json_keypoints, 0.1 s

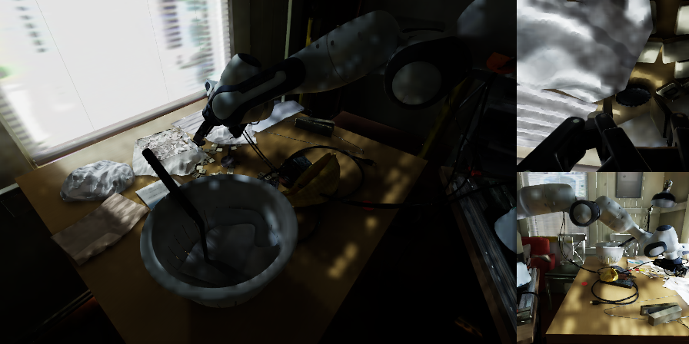R 875 -212 13, 56 0 -83, -1 100 0, 42. Camera 474 476 520, 20 -74 -65, -96 -26 0
{"arm": {"points": [808.0, -212.5, 113.0, 875.1, -242.9, 13.4, 874.8, -181.2, 13.4]}}

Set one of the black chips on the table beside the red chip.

{"arm": {"points": [806.8, -211.8, 109.4, 873.2, -241.6, 9.2, 873.0, -180.5, 9.6]}}
